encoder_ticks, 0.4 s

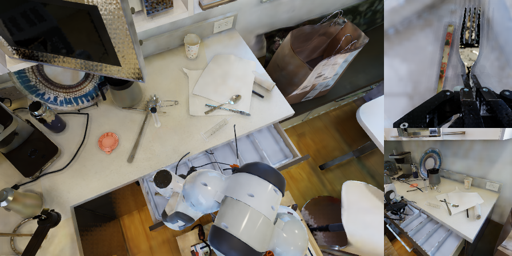R joints 44 14 -6 -153 -5 162 -23, 314 234 -135, -4 -9 -100, -90 43 -1, 7. Camera 108 236 1030, 40 -15 -90, -35 -94 0
2551,2203,1976,313,1994,3892,1791,7

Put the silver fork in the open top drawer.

2547,2215,1982,320,2010,3902,1793,0
